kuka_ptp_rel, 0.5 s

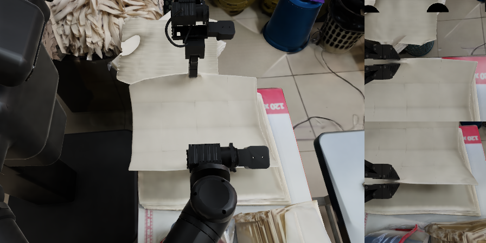R joints -87 -54 90 -104 -168 34 -65, 420 -120 146, 1 27 -96, -3 -96 -27, 9. L joints -103 56 -106 -104 171 42 77, 417 204 143, 0 3 -100, -4 -100 -3, 9. Camera 348 -342 886, 3 44 -90, 100 -7 0

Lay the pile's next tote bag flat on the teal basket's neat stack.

R: PTP_REL {A1 5.80, A2 0.68, A3 -5.12, A4 -6.08, A5 1.27, A6 -7.97, A7 3.61}
R: GRIP(0.0)
L: PTP_REL {A1 -6.05, A2 4.59, A3 -5.96, A4 1.13, A5 -1.47, A6 7.76, A7 -0.49}
L: GRIP(0.0)
